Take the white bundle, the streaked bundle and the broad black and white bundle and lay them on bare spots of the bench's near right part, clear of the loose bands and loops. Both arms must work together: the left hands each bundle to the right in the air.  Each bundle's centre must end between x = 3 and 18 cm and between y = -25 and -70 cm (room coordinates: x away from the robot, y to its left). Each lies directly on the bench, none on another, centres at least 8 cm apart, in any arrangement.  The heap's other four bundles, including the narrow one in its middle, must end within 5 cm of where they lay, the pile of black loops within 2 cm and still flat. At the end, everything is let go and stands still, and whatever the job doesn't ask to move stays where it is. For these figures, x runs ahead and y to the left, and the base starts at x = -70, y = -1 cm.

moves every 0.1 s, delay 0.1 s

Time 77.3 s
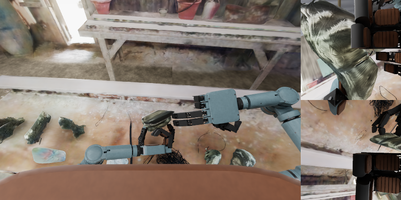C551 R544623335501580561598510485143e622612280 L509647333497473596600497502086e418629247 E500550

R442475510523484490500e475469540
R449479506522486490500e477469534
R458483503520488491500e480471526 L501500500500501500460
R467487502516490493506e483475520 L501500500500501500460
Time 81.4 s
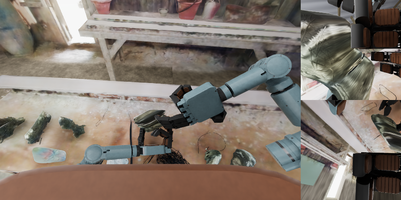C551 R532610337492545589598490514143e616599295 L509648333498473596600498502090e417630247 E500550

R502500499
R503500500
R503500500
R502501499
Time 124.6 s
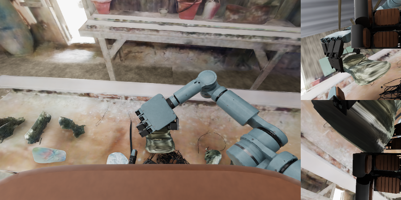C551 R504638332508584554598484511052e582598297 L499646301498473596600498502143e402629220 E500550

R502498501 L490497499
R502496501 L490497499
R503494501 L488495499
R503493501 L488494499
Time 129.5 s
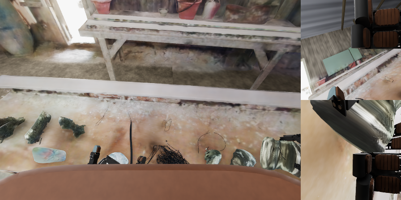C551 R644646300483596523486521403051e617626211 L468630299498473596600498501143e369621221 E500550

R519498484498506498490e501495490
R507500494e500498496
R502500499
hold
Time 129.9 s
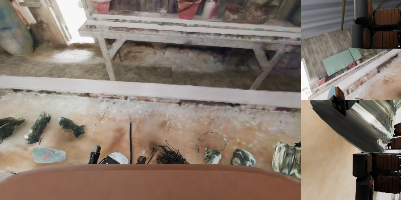C551 R649645296486596523481520404051e618624207 L468630299498473596600498501143e370621220 E500550

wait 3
R500507499
R500513499
R499513500
R499513500
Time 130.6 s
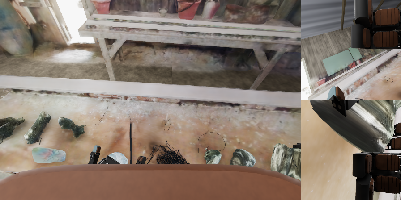C551 R649649296486596522481519404051e618625208 L468630299498473596600498501143e370621220 E500550

R499514500
R499514500
R499513500
R500513500
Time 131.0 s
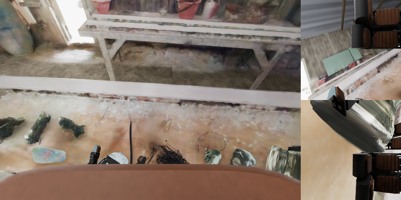C551 R648655296485596522481519404051e618626210 L468630299498473596600498501143e369621220 E500550

R500514500
R500514500
R500513500e504499500
R500511500e504499500
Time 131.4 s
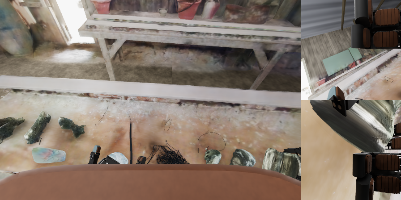C551 R648661297486596523480520404051e619626211 L468630299498473596600498501143e369621220 E500550

R499512499
R500513500
R501508500
R501502500500501500540
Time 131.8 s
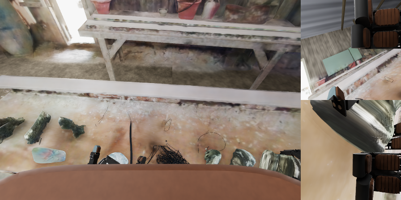C551 R648666296485596522480519404051e621626212 L468630299498473596600498501143e369621220 E500550

R500500500500501500540
R499500499500500500540
R500501499500500500535
R500501500500500500525
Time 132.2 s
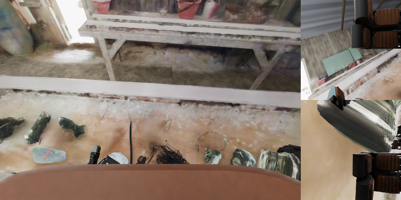C551 R648666296486596522480519404103e621626213 L468630299498473596600498501143e369621220 E500550

R500500500500500500509
hold
hold
hold
R500485500
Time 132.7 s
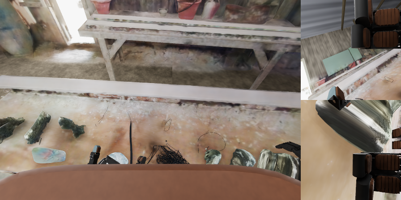C551 R648666296486596522480519404110e620626212 L468630299498473596600498501143e369621220 E500550

R500470500
R500460500
R500452500
R500452500
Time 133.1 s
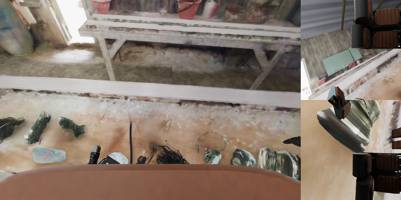C551 R648648296485596522480519404111e618624207 L468630299498473596600498501143e369621220 E500550

R500456499
R500476499
R500496500
hold
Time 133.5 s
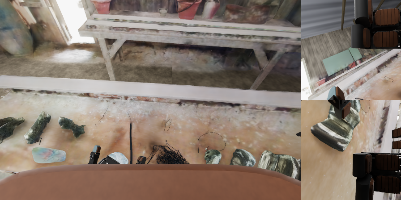C551 R648636296486596523480520404111e618622203 L468630299498473596600498501143e370621220 E500550

hold
hold
hold
hold
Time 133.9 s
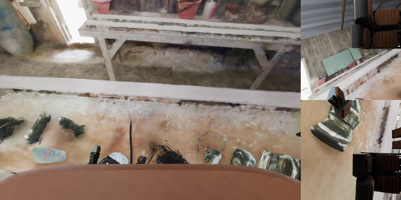C551 R648636296486596523480520404111e618622203 L468630299498473596600498501143e370621220 E500550

hold
hold
hold
hold
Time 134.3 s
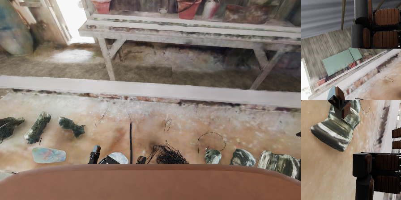C551 R648636296486596523480520404111e618622203 L468630299498473596600498501143e370621220 E500550

hold
hold
hold
hold
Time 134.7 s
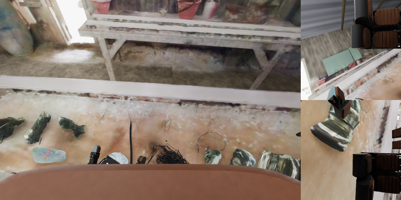C551 R648636296486596523480520404111e618622203 L468630299498473596600498501143e369621220 E500550

done
